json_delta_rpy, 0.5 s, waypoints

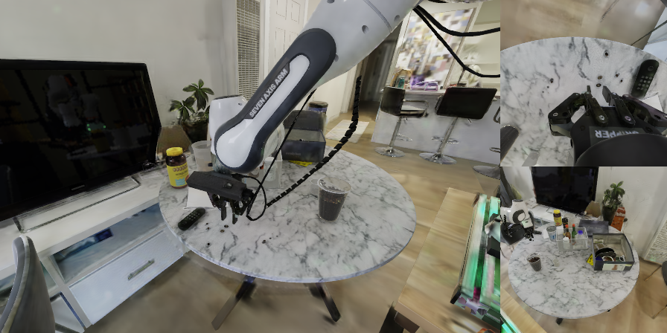R 544 396 42, 0 4 -100, 90 43 1, 34. Camera 158 645 442, 68 -58 -45, -65 -76 0

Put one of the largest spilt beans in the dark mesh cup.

{"arm": {"position": {"x": 7.3, "y": 5.2, "z": -18.7}, "rotation": {"roll": -2.1, "pitch": 0.1, "yaw": -1.2}, "grip": 0.37}}
